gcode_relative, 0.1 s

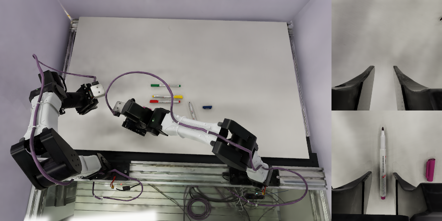R 194 175 34, 17 52 -84, 95 -31 0, 33. L 272 366 84, 36 -48 -80, -88 -47 -11, 33. Camera 3 47 880, 29 2 -96, 4 -100 -1

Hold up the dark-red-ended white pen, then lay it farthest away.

T1 G91 G1 X-0.4 Y-0.1 Z-3.8 A-0.1 B0.1 C0.0 S30.9
T2 G91 G1 X0.0 Y0.0 Z0.0 A0.0 B0.0 C0.0 S33.7
